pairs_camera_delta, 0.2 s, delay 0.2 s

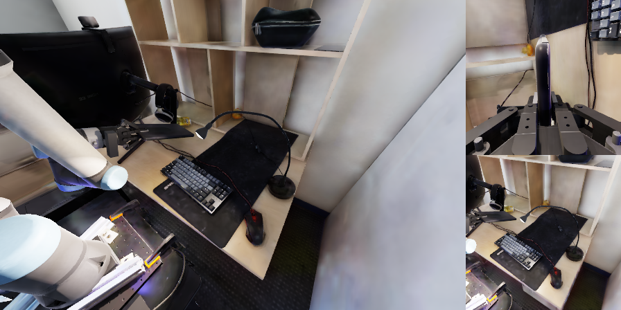R -397 -99 658, 53 -24 81, -24 88 42, 13. Camera 554, 0 -76 -65

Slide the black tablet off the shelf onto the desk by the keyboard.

position x=-61 y=+74 z=+64 rotation rx=-2.3 ry=-3.6 rz=+0.3 grip=-13
